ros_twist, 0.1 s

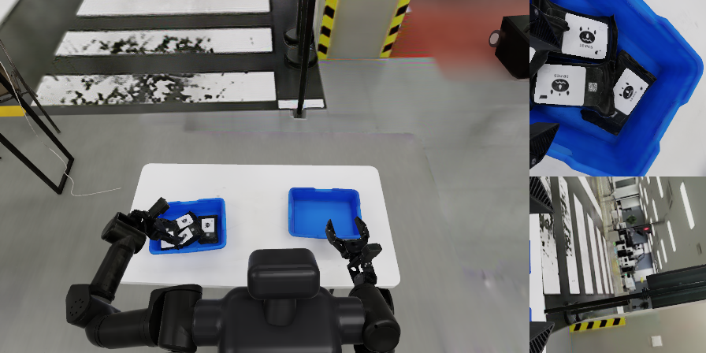R 403 -261 257, 99 17 0, 17 -97 -18, 104. L 410 385 90, 20 -48 -86, -81 -58 13, 77. Camera -121 27 1334, 55 0 -84, -1 -100 0

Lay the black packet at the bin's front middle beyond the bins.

right_twist: {linear: {x: 0.000, y: 0.000, z: 0.000}, angular: {x: 0.00, y: 0.00, z: 0.00}}
right_gripper: {position: 0.104}
left_twist: {linear: {x: 0.037, y: -0.064, z: -0.144}, angular: {x: 0.00, y: 0.00, z: 0.00}}
left_gripper: {position: 0.076}
